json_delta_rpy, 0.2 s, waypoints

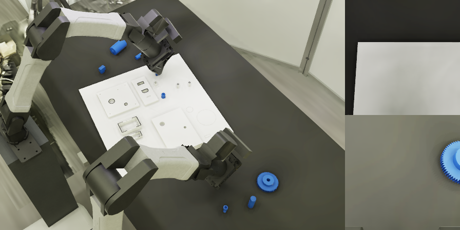R 388 -259 18, 61 -2 -79, -3 -100 1, 17. L 496 178 35, 50 -11 -86, -22 -98 0, 27. Camera -62 -598 1098, 37 45 -81, 78 -63 0

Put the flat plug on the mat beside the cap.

{"right": {"position": {"x": -2.5, "y": -0.6, "z": 0.3}, "rotation": {"roll": 0.2, "pitch": -0.1, "yaw": 0.8}, "grip": 0.00}, "left": {"position": {"x": 0.9, "y": 1.1, "z": -0.1}, "rotation": {"roll": -0.1, "pitch": -0.2, "yaw": 0.4}, "grip": 0.38}}
